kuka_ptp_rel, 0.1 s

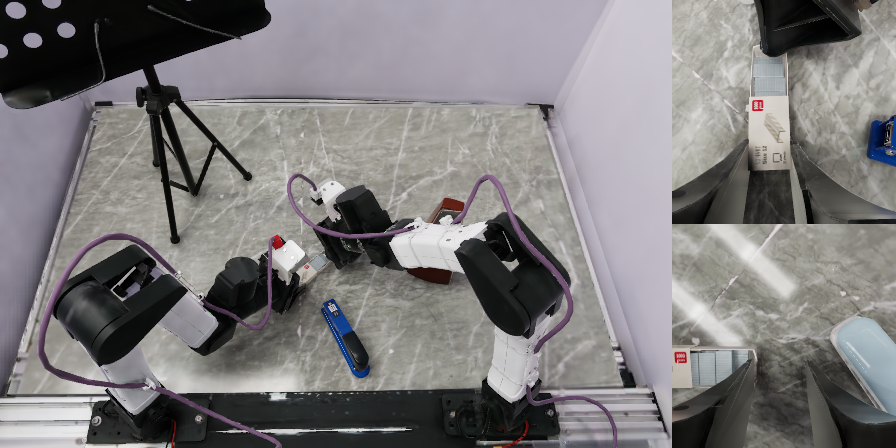R joints 40 107 56 4 -3 -3, 338 -21 24, 51 48 -72, 69 -73 0, 41. L joints -41 99 17 58 5 3, 263 56 21, 63 -67 -39, -73 -68 0, 30. Camera -183 8 952, 53 -3 -85, -2 -100 2

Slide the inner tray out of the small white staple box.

R: PTP_REL {A1 -0.01, A2 -0.25, A3 -0.06, A4 0.10, A5 0.11, A6 0.10}
R: GRIP(41.1)
L: GRIP(29.3)
